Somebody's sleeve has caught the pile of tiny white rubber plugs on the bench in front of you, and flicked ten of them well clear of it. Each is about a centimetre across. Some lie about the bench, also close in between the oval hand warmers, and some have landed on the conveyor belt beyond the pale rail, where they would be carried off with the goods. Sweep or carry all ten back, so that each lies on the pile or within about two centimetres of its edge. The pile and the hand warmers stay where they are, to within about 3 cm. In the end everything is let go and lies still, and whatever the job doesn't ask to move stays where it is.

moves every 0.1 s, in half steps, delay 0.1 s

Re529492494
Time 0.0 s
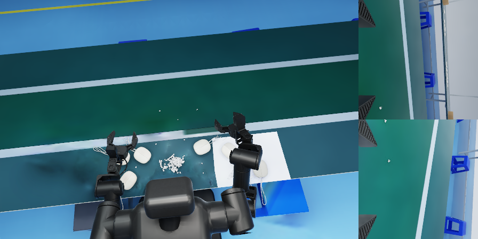C568 R560775368467555577592502539108e572771247 L419781352503527596600503496108e423772204

Re555482488
R508500497e567476485
R508500497e567472485
R508502499e565468487
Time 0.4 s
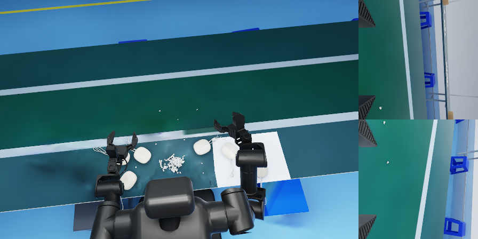C568 R559774368466555577592502539108e581767245 L419781352503527596600503496108e423772204

R508506499e563466487
R518504499
R524502502500504494500
R520498503500504496500
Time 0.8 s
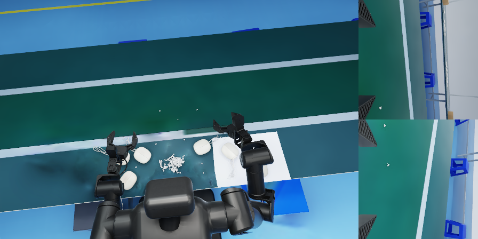C568 R558775368465555576592503540108e588764243 L419781352503527596600503496108e423772204

R512498501
R510498503
R504500502
hold
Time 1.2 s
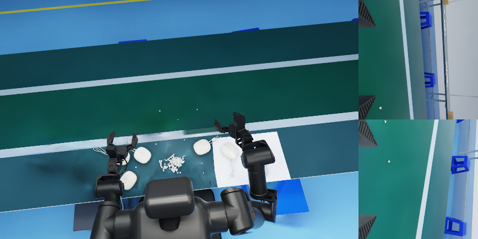C568 R560775368467555576592502539108e590763243 L419781352503527596600503496108e423772204

hold
hold
hold
hold
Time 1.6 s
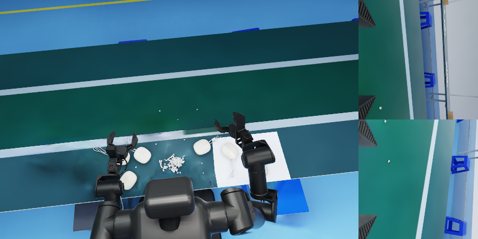C568 R560775368467555576592502539108e590763243 L419781352503527596600503496108e423772204

R483510491496500498460
R465520483492502497460
R441526478484502497460
R436528475478504494460
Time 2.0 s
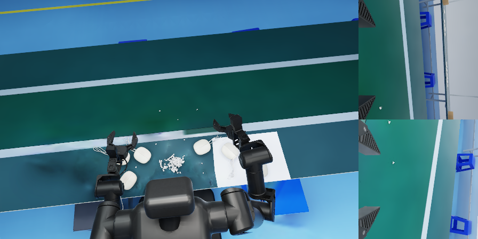C568 R555781365471562573593502536071e587764246 L419781352503527596600503496108e423772204

R431520479474504494460
R429518481472506494467
R446530476463510489480e526462604
R436534467455510487492e526454610
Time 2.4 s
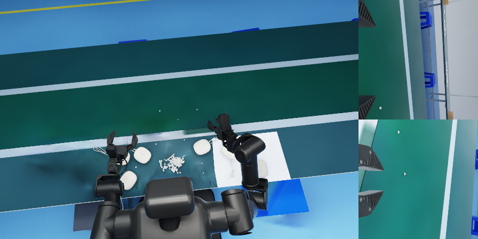C568 R545785362475571565594504532033e584765257 L419781352503527596600503496108e423772204

R433536461449512484500e534440615
R435542455443514482500e533430619
R444552450437516479500e519428618
R452558450437514477500e518418614
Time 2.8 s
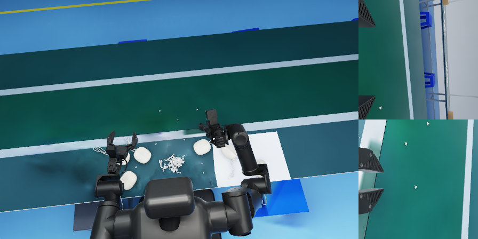C568 R533789357480585549596507526029e587757271 L419781352503527596600503496108e423772204

R453550462451508478500e510416603
R454536477465506483500
R451530478471506488500
R449528480475504490500e467450566
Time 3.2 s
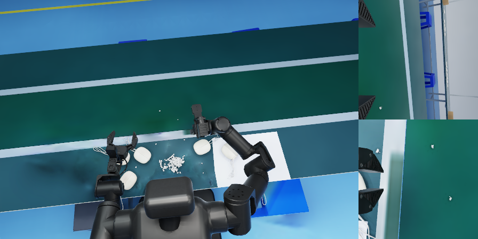C568 R522799349493598518599504516029e588744290 L419781352503527596600503496108e423772204

R455522483481502491500
R463518487484502493500
R467518488488502495500
R473516490492502495500
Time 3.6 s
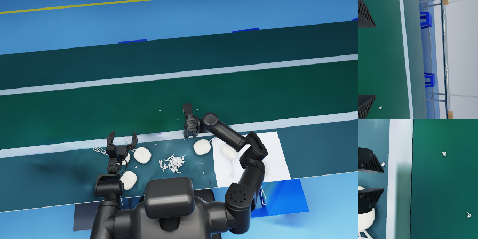C568 R514803345499600504599501512029e581738299 L419781352503527596600503496108e423772204

R477512490e489480519
R480510493e497476518
R488506497
R486506493
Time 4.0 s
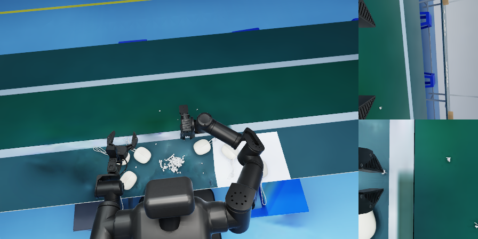C568 R510806344500600501599499511029e578735303 L419781352503527596600503496108e423772204

R484506493
R484506493e499474516
R486506493e503466518
R494502500
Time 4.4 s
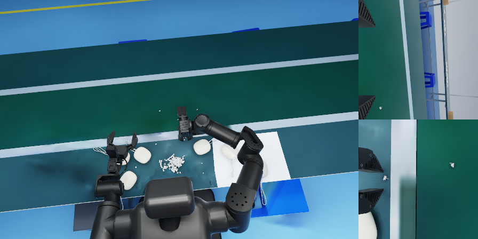C568 R507808342500600500599500511029e578734304 L419781352503527596600503496108e423772204

R490504497
R488504495
R492502497e499480512
R496502498e501478510
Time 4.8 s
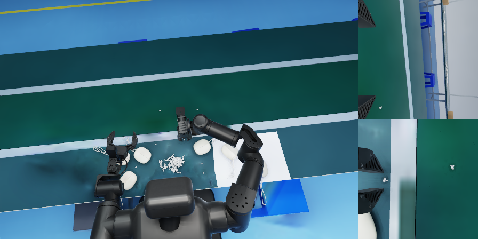C568 R505809341500600500599500511029e577731305 L419781352503527596600503496108e423772204

hold
hold
hold
hold
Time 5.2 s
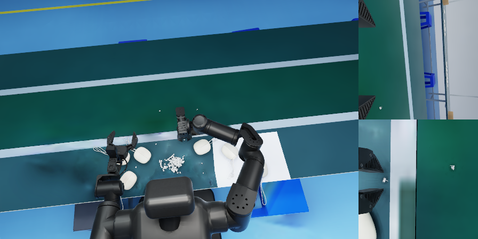C568 R505808342501600501599499512029e577729306 L419781352503527596600503496108e423772203

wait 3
R500516500498500502500 L505506480492500499460
R500530500 L511512459484500501460
R504536500 L512512449474500502460e462482475
R502532496e494494506 L512516447468500502460e450486492
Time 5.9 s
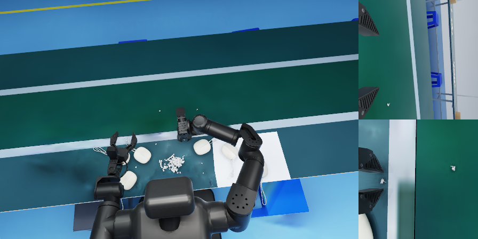C568 R505812342499600500599501512029e577729306 L421784346503536593600502496079e422771202

R502526498e495488508 L512510453468502504460
R506516502 L511512457466502501466
R504510502500500498472 L508504467468500504479
R500506502500500498472 L506502470470500504491
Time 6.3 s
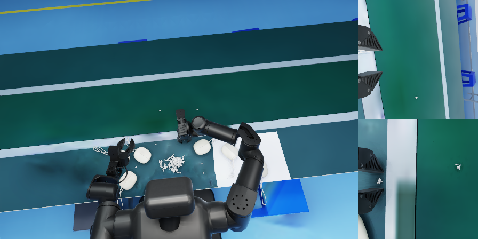C568 R505816341500600500599500512020e576729307 L423790334502563578600503495031e415771207

R500504502500500500481 L508502473470500502500e456506577
R502504500500500500492 L506504472470500502500
R502504500500500500492e500486506 L493516459458498505500e353452583
R502504500500500500492e499484508 L490516447450498504500e329426586
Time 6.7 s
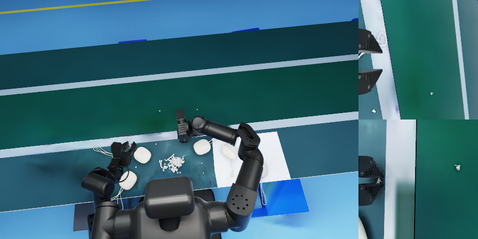C568 R505816342499600500599501512009e576728307 L428792332504572570600502493028e410772218

R504492500 L487516435440498504500e313398589
R504482498 L478522424431496505500e311378592
R500466500 L468534413423492506500e327366594
R496452504 L461544409419492510500e355368594
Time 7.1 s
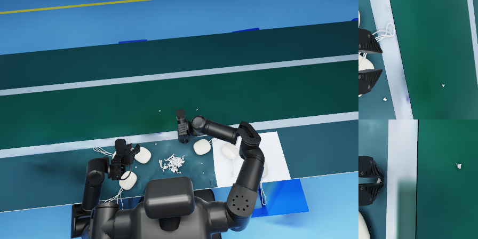C568 R506814341500600499599500512009e577726308 L433793327507582557599499489028e391763228

R496466506 L460550413423492512500e391378586
R496486504e501474510 L469546428437494513500e426396575
R500496502e499474510 L489534455461498509500
R502494504 L507524464474500504500
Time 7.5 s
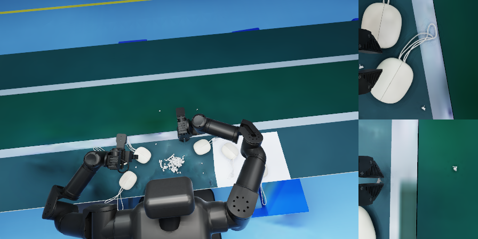C568 R505810341500600500599500512009e578723309 L429800313501599516600500493028e372743242

L504520470480500503500
L502518476484502501500
L501516480490500501500
L501514484494500502500e489478509
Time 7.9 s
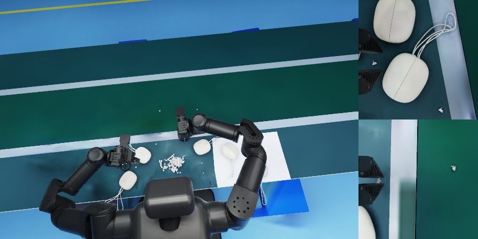C568 R505809342500600500599500512009e578721309 L431805306500600502600500493028e370738247

Re497480508 L503510486e487472507
Re497480508 L501506488
L503506488
L503508490
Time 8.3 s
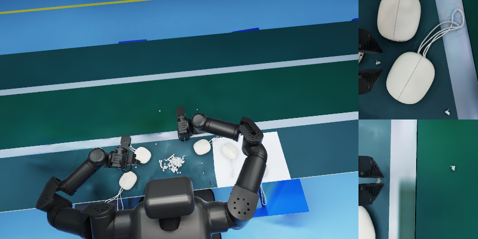C568 R505809342500600500599500512009e578719310 L431806304500600500600500492028e369735248

L503508490e490476505
L503508488e487472507
L499506492
L503508490
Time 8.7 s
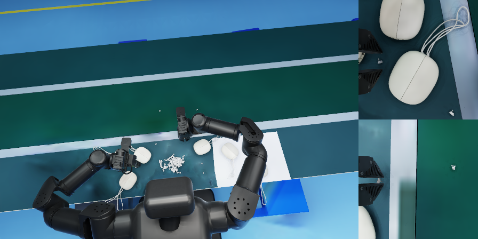C568 R506809342500600500599500512009e577719310 L431808302500600500600500493028e367732248

Re498486506 L500504494
Re498488506 L500502496
hold
hold
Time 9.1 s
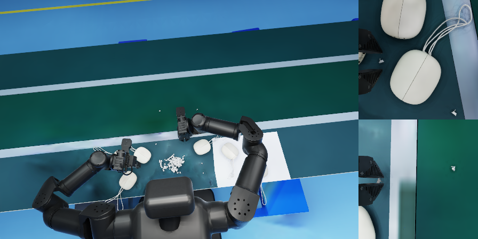C568 R505809342499600500599501512009e577718311 L431808301500600500600500492028e367732247

hold
R493494481 L500516498
R489488465500498500492 L500530498
R484488449500492500492 L500532496
R484490441500492500492 L500528498
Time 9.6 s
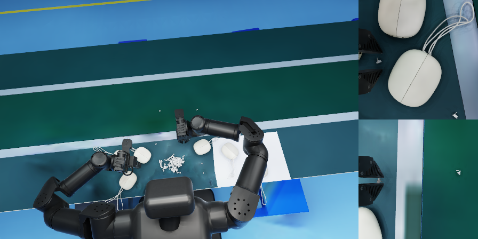C568 R504807337500600500599500513009e578718310 L431812301500600501600500492028e368733247

R483494437498490500492 L500522498
R483500437498490500492 L500518498e499494508
R483504437500490500492 L500512498498498500472e497488510
R481506434500490500492e492496505 L496506502500498502472
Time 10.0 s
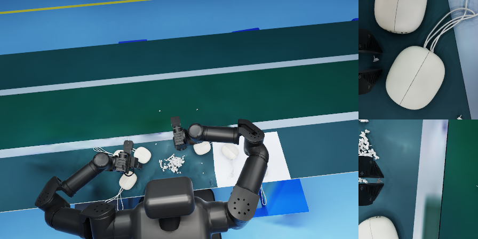C568 R499806324500600500598500520009e578719310 L432816301500600500600500493020e368733248

R482510439498492498492e487494507 L498502502500500500481
R486508449500492498492 L500504498498500500490
R489510455500494500492 L500504498498500500490
R491514459 L498504498500500500490
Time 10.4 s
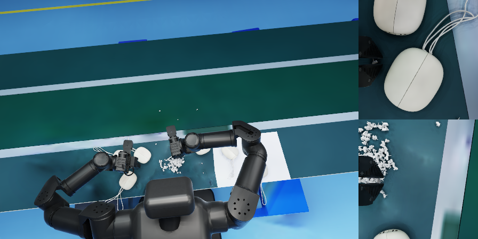C568 R496808313500600501597500525009e577720310 L432816301500600500600500493011e368732248

R494518469 L498492498
R496520476e485492507 L498482498
R499514488498498500520e487482509 L500466500e491476507
R502504498500498498520 L500458506e491472509
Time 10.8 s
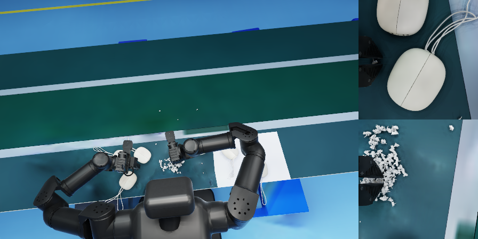C568 R495811308500600500597500526010e575721311 L432814300500600499600499493011e367731248

R502502502500500498516 L500468506
R502496500500500500507 L500486502
R502490502 L500496500
R502482502e497474508
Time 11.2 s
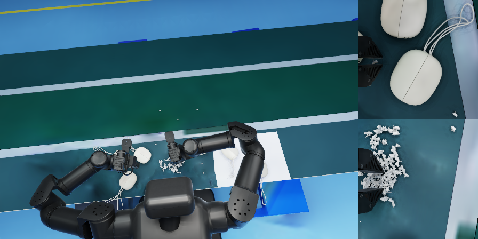C568 R495810308500600500596500526028e574719311 L431809301500600500600500493011e366728249

R500480502e495470510
R502482504
R500486500 Le497486508
R502486500 Le497486510
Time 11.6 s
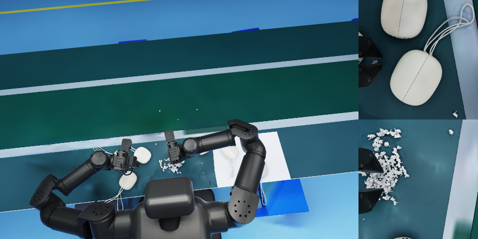C568 R495807308500600500596500526028e574715312 L432809301500600500600500493011e366728249

R502484502
R500486502e495474508
R500492500e493478508
R502496502
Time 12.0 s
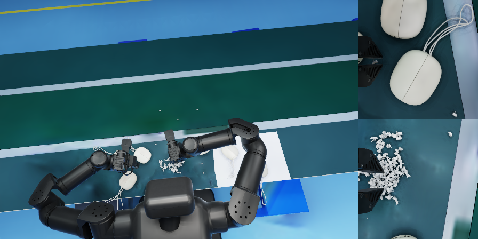C568 R495804309500600500596500526028e575712313 L431809301500600500600500493011e366726250

hold
hold
hold
hold
